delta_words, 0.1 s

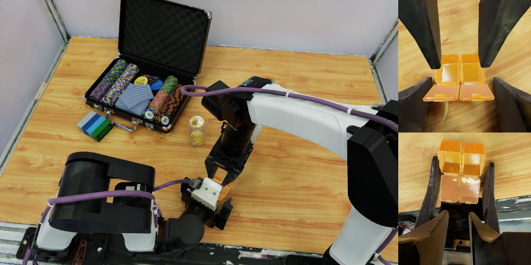R 48 630 280, -14 98 -12, 87 6 -49, 25. L 46 702 276, 54 18 82, 84 0 -55, 76. Camera 719, 0 84 55, 100 0 0

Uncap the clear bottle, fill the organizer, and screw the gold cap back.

R right 12 up 18 away 28 tipaway 11 ccw 8 tipleft 4 open 15 L left 21 up 19 near 21 tipnear 2 ccw 1 tipleft 2 open 10
